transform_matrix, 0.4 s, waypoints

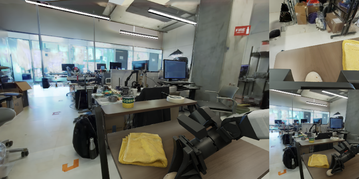R 583 235 23, 18 87 -46, 98 -21 -2, 27. Camera 361 471 342, 90 -40 -18, -40 -92 3
matrix: 0.115 0.977 0.178 0.583 0.447 -0.211 0.869 0.235 0.887 -0.021 -0.461 0.023; gripper: 0.027

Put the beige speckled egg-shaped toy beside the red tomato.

matrix: 0.113 0.977 0.179 0.589 0.446 -0.210 0.870 0.224 0.888 -0.018 -0.460 0.070; gripper: 0.022
